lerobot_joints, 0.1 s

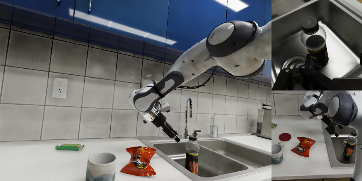R joints -8 49 23 -77 -54 82 -31, 618 -91 98, -35 -71 -62, -85 51 -10, 87. Camera 31 434 291, 92 -40 6, -40 -91 9
{"j1.pos": -8.1, "j2.pos": 49.3, "j3.pos": 23.2, "j4.pos": -77.3, "j5.pos": -54.5, "j6.pos": 81.9, "j7.pos": -31.5, "grip.pos": 99}

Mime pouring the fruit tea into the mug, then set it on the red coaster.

{"j1.pos": -7.7, "j2.pos": 52.9, "j3.pos": 21.5, "j4.pos": -77.0, "j5.pos": -58.2, "j6.pos": 84.3, "j7.pos": -36.2, "grip.pos": 100}
